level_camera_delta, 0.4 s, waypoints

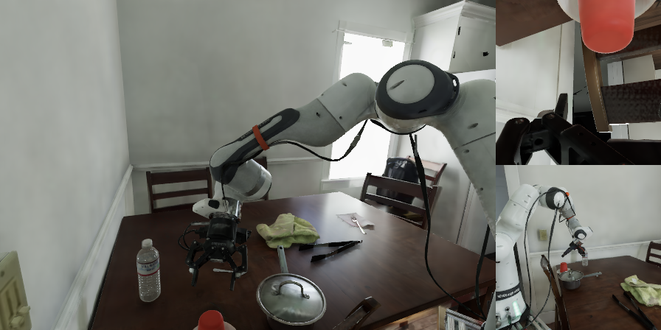R -71 406 482, -9 68 -73, 99 0 -13, 88. Camera 590, 1 22 98, 100 -3 0

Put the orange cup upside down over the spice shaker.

done
